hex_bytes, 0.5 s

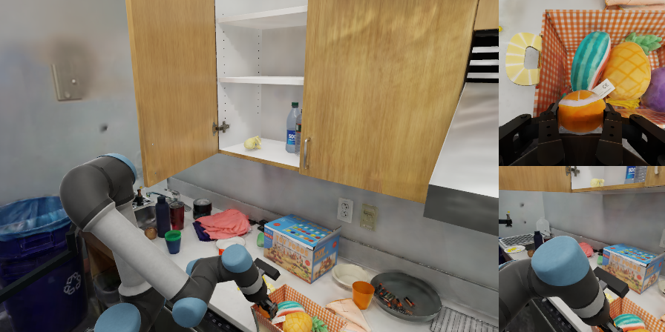R 56 753 844, 33 89 31, 68 1 -73, 42. Camera 873, 0 30 95, 100 0 0

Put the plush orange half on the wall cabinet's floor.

BFF5CA3F484792E7B4FA2
